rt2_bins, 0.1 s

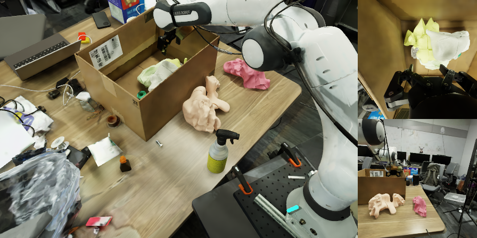R 791 113 181, 10 2 -99, -39 92 -2, 84. Camera -71 504 952, 53 -27 -81, -44 -90 0

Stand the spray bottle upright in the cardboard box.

0 127 128 142 128 127 127 0
